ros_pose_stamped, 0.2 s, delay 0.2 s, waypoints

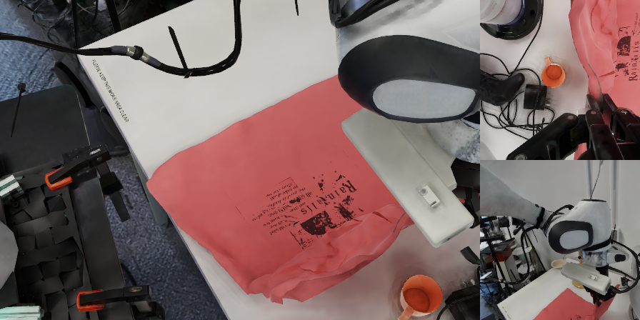R 558 -198 276, 0 0 -100, -17 98 0, 10. Camera 267 -405 889, 16 47 -87, 94 -33 0
pose: {position: {x: 0.5580, y: -0.1976, z: 0.2755}, orientation: {x: 0.087, y: -0.996, z: -0.001, w: 0.001}}
gripper: {position: 0.0095}

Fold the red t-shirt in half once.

pose: {position: {x: 0.5501, y: -0.1497, z: 0.2980}, orientation: {x: 0.086, y: -0.995, z: 0.052, w: -0.003}}
gripper: {position: 0.0003}
